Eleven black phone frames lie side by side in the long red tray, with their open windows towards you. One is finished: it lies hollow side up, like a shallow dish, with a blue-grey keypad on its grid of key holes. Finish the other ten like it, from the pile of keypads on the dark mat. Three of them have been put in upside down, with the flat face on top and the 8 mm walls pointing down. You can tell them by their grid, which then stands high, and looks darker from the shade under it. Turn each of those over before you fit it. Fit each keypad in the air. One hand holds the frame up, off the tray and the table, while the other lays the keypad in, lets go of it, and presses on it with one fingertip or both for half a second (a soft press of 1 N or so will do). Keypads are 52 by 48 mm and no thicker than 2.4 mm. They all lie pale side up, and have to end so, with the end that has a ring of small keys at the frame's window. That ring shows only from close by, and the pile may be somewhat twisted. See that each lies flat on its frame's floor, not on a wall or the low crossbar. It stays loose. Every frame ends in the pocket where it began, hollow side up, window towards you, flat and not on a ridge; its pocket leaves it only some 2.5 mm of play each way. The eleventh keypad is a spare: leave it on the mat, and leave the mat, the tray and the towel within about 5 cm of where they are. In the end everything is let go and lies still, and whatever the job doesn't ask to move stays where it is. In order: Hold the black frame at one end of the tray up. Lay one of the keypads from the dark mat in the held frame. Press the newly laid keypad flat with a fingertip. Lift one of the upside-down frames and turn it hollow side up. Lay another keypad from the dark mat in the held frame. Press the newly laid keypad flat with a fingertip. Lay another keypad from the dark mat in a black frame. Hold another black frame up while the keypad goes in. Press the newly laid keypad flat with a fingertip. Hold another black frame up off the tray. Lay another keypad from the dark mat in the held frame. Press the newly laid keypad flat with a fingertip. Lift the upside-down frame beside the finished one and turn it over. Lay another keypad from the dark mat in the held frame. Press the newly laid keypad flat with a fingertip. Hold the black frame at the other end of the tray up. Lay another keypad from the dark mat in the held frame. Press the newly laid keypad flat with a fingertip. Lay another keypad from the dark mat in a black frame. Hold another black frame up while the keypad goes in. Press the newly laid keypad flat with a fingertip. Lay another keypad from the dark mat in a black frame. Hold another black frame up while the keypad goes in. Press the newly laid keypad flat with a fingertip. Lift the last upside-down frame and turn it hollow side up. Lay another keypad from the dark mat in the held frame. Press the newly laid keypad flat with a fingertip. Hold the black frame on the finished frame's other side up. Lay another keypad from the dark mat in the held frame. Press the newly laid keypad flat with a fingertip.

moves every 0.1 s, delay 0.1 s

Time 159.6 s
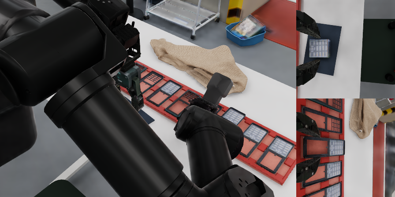C541 R555680430547570554576499435054e520603315 L483682447501600500421500562059e414581486

R498509500
R498511500
R499509500
R499505500
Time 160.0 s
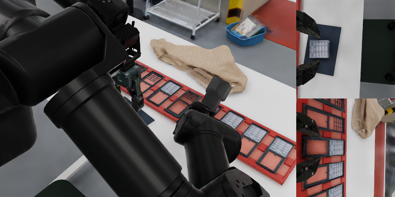C541 R554683430547570554576499435054e519604315 L483681446501600500421500562059e414581486

R500502501
hold
R500500501500500501514
R500500501500500501514
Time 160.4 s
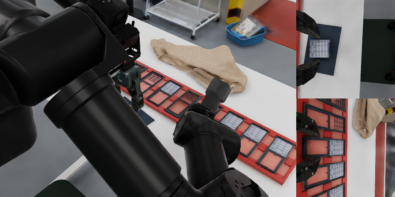C541 R554684430547570554576499435055e519604316 L483681447501600500421500562059e414581486

R500497501500500500512
R500494501500500500506
R500487501
R502481501
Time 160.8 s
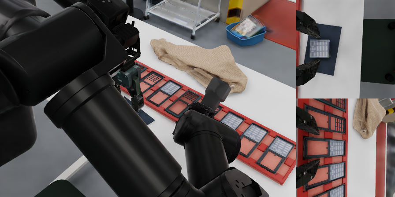C541 R554682429546571554576499435067e519604316 L483681447501600500421500562059e414581486

R494481509
R485486516
R476494523
R475500523
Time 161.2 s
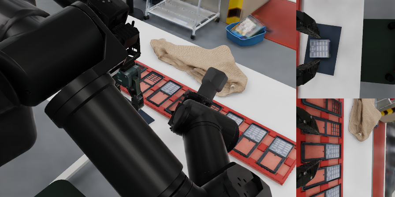C541 R549677434547570554576499435067e519605318 L483681447501600500421500562059e414581486

R478502521
R483501516500500501500
R490501510
R493504507
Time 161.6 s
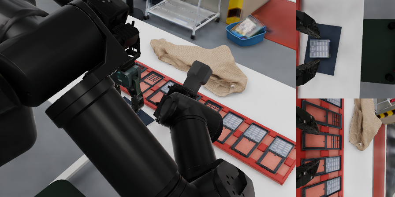C541 R542678441546570554576500435067e517610323 L483681447501600500421500562059e414581486

R495507506
R495507506
R496505505
R496505504
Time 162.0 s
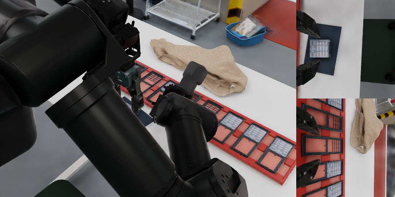C541 R540681442546571554576500435067e516612325 L483681447501600500421500562059e414581486

R498503503
R499504502
R501505501
R500506501
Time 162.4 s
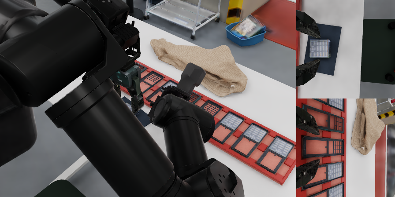C541 R539683443546571554576500435067e515613326 L483681447501600500421500562059e414581486

R500503500
hold
hold
hold
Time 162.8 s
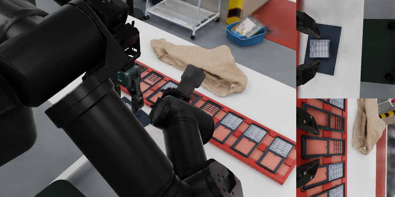C541 R539684443546571554576500435067e514614326 L483681447501600500421500562059e414581486

R499500501500501500473
R499499500500501500473 L500501500
R499499500500500500479
R500499500500500500487
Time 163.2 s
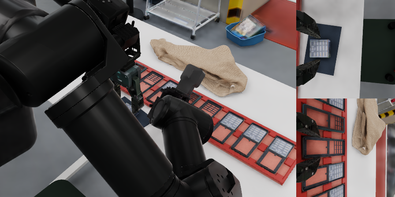C541 R539684443547571553576500435054e514614326 L483681447501600500421500562059e414581486

R500493500500500500487
R500487500500500500487
R502482501499498500490
R501482501498497500490
